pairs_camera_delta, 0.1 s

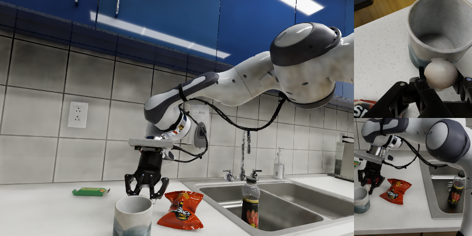R -99 251 489, -8 74 -67, -100 -8 4, 38. Camera 291, 9 -99 6

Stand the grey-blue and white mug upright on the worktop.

position x=-2 y=-3 z=-2 rotation rx=-3.4 ry=-0.7 rz=+0.6 grip=-38
